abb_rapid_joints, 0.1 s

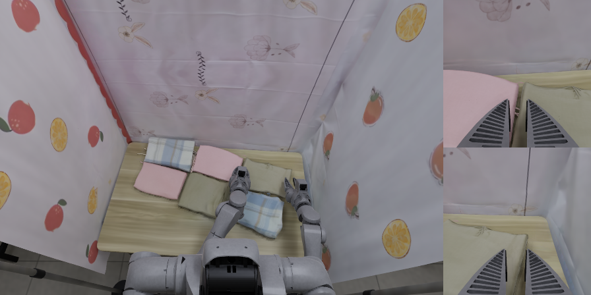R joints -79 -9 17 -137 12 -55 8, 489 -340 80, 81 -1 -59, -1 -100 0, 33. L joints 57 -14 35 -108 -1 52 29, 552 -95 77, 80 -13 -58, -17 -99 0, 28. Camera -84 32 1316, 53 -2 -85, 0 -100 2
T_ROB_R: MoveAbsJ [-78.9,-9.1,17.3,-136.6,12.4,-55.4,7.6], vmax, fine, tool0;
T_ROB_R: g_MoveTo 32.7;
T_ROB_L: MoveAbsJ [57.3,-14.2,34.5,-107.6,-0.9,51.6,29.5], vmax, fine, tool0;
T_ROB_L: g_MoveTo 27.7;

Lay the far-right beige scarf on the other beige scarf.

T_ROB_R: MoveAbsJ [-78.0,-9.4,17.2,-136.1,12.4,-56.2,7.6], vmax, fine, tool0;
T_ROB_R: g_MoveTo 34.0;
T_ROB_L: MoveAbsJ [55.0,-12.2,35.6,-106.2,-6.4,50.7,33.5], vmax, fine, tool0;
T_ROB_L: g_MoveTo 28.1;
